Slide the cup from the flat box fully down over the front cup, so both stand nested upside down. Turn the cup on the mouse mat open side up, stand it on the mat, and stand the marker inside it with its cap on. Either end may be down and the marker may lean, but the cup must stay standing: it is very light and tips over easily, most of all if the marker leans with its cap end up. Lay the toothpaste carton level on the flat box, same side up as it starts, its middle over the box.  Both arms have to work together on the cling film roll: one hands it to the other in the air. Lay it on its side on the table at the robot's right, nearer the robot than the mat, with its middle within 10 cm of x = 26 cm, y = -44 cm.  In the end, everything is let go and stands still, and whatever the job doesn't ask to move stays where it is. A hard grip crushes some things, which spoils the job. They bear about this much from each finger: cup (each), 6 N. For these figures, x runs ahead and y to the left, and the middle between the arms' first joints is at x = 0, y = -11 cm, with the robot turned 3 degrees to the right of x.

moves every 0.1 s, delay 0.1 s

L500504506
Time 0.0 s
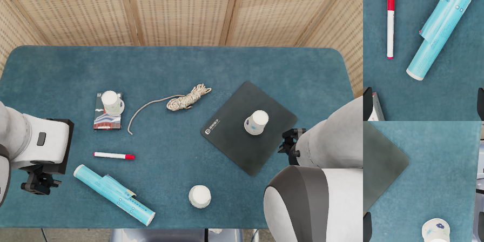C569 R556644273502600500501500400085e554560154 L432643278500600501497501400085e430559159

L501508512
L502515523
L503518529499499500500
L503519532
L503518532
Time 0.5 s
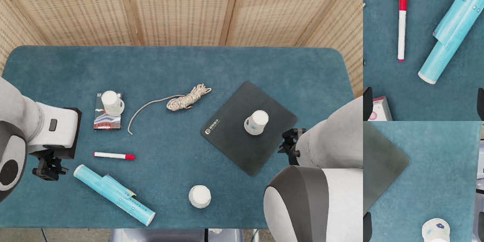C569 R556644273502600500501500400085e554560154 L432649287500600501497501400085e430556170

L503518531500499500500
L504519531
L504519531500499500500
L503519531
L502518531500499500500
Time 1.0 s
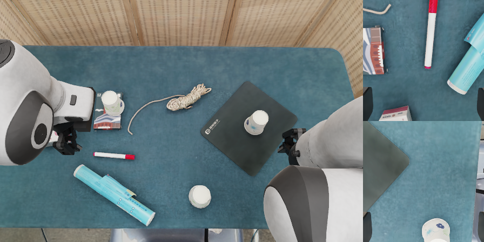C569 R556644273502600500501500400085e554560154 L434659303500600501498501400085e430552191

L502519531
L502519532500498500500
L502519531
L502518531
L503519531
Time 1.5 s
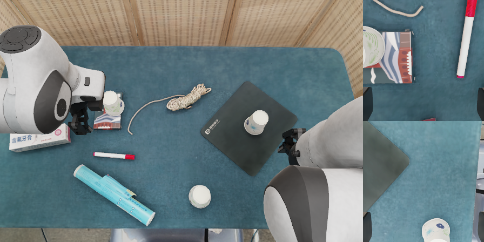C569 R556644273502600500501500400085e554560154 L435669318500600501500501400085e430554211

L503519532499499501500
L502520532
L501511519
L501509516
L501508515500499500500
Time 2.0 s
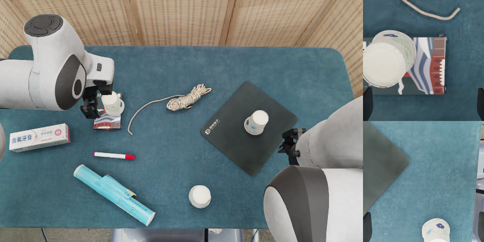C569 R556644273502600500501500400085e554560154 L437678332500600500501500400085e431559228

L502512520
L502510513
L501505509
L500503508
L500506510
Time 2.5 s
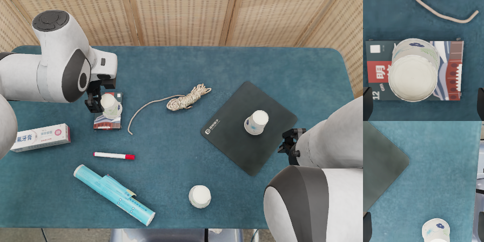C569 R556644273502600500501500400085e554560154 L437682338500600500502500400085e431562234

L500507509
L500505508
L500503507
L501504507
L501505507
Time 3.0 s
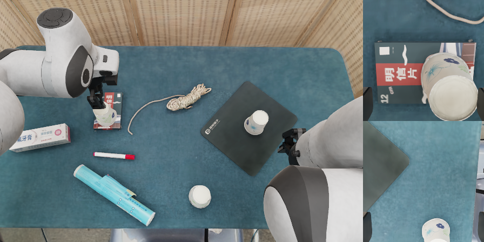C569 R556644273502600500501500400085e554560154 L437684342500600500502500400085e431565237

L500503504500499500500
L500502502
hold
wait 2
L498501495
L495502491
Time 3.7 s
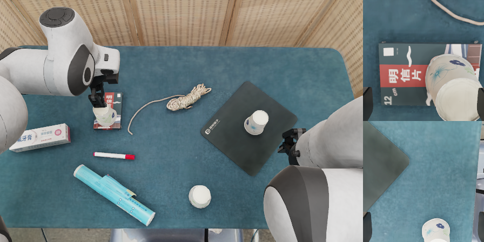C569 R556644273502600500501500400085e554560154 L438685343500600500503500400085e431565238

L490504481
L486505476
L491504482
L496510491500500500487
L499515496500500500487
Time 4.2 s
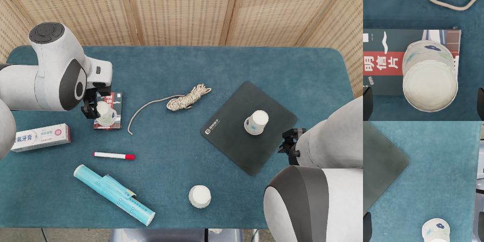C569 R556644273502600500501500400085e554560154 L433687335500600500503500400083e430563234

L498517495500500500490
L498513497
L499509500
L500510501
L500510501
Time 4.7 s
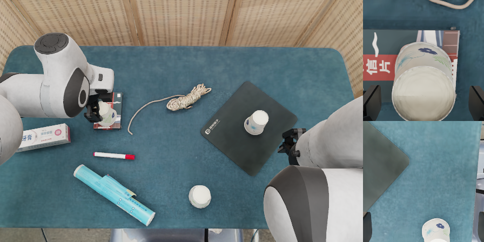C569 R556644273502600500501500400085e554560154 L432694333500600500503500400072e430564237

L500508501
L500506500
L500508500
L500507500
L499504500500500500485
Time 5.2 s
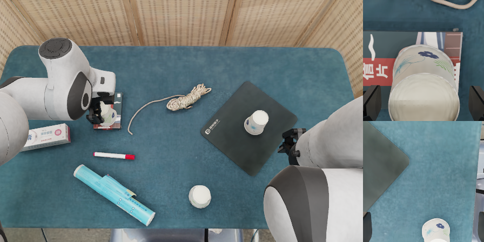C569 R556644273502600500501500400085e554560154 L433698334500600499503499400072e430566239

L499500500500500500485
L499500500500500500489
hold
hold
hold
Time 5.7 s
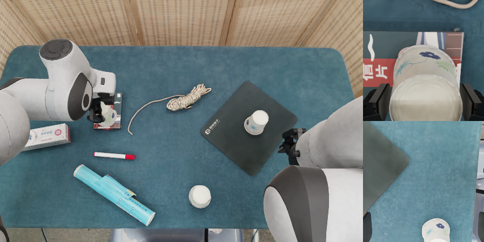C569 R556644273502600500501500400085e554560154 L432699334500600499503499400057e430566239

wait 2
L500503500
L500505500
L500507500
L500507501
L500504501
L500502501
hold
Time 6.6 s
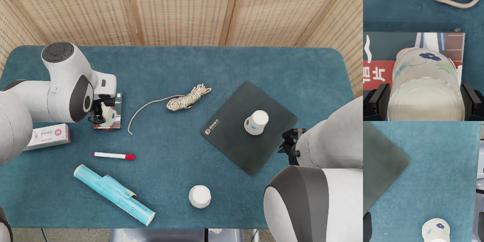C569 R556644273502600500501500400085e554560154 L432701333500600499503499400057e430567240

hold
L500495501
L500489500
L503479497
L505472493
L512473487
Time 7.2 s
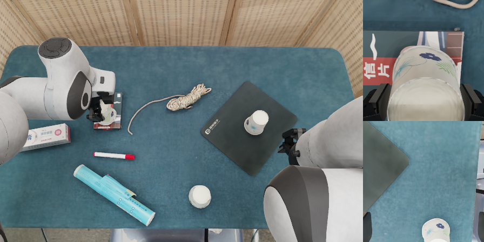C569 R556644273502600500501500400085e554560154 L433696334500600500503500400057e430565238

L517477482
L520481480
L519480480
L518479481
L519479480
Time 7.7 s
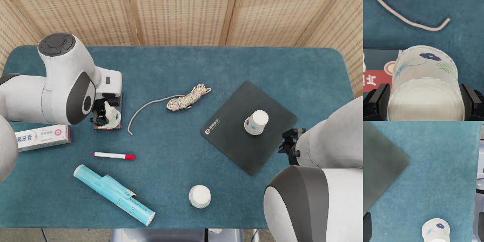C569 R556644273502600500501500400085e554560154 L441684326500600500503500400057e432559226

L519480480
L518480480
L510488488
L503496495
L499502500
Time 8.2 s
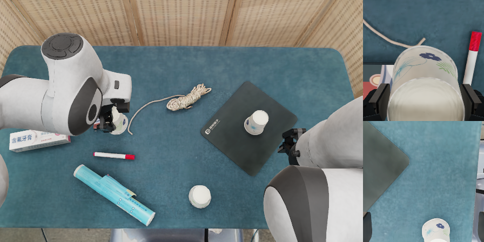C569 R556644273502600500501500400085e554560154 L449676318500600500503500400057e433555215

hold
hold
hold
hold
hold
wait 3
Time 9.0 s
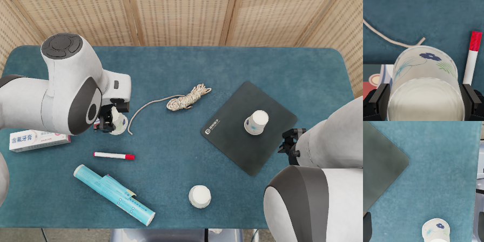C569 R556644273502600500501500400085e554560154 L448676318500600500503500400057e433555215

L505500495
L510500490
L519500482
L524500478
L526500475
L525500475
